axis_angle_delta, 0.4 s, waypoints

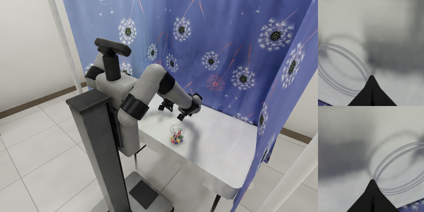R 531 -40 42, 21 35 -91, -11 94 33, 0. L 521 75 41, 17 -34 -93, 1 94 -34, 0. Camera -353 -539 814, 63 54 -56, 65 -76 0

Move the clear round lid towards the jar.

right position: 0.0 0.5 0.3; rotation: 0.44 -0.09 0.89 1.1
left position: 0.3 -0.4 0.5; rotation: -0.77 -0.63 0.08 1.3
